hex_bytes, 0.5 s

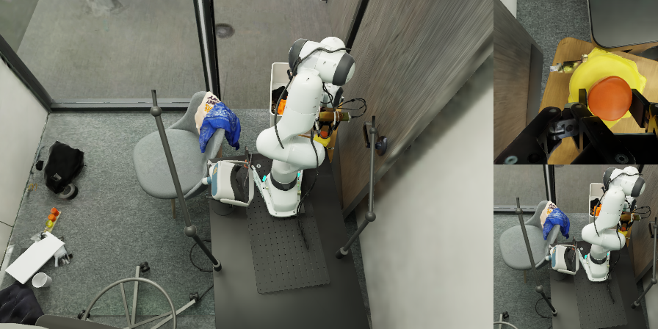R 390 1462 916, 0 93 -37, -100 0 0, 41. Camera 1586, 0 89 45, 100 0 0

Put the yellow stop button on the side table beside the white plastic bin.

8068028A27FC7F27F8E91
